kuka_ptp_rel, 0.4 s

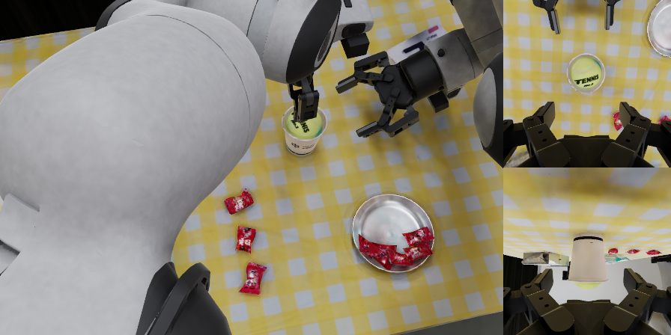R joints -4 47 -15 -100 64 88 -19, 549 -208 73, -15 91 -39, -99 -17 -1, 85. L joints -37 21 4 -109 -4 130 10, 529 -94 191, 1 -3 -100, -100 -9 0, 76. Camera 114 35 880, 40 -6 -91, -16 -99 0

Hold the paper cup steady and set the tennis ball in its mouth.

R: PTP_REL {A1 0.11, A2 -0.01, A3 0.04, A4 -0.04, A5 0.02, A6 0.34, A7 -0.06}
R: GRIP(85.0)
L: PTP_REL {A1 -0.15, A2 -0.02, A3 0.06, A4 -0.06, A5 0.21, A6 0.15, A7 -0.30}
L: GRIP(75.7)
